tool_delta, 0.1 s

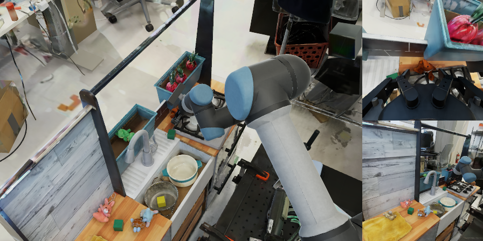R -5 1091 981, -27 84 46, 53 -27 80, 78. Camera 1269, 0 76 65, 100 0 0

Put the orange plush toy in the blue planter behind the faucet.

R500499503500500500501
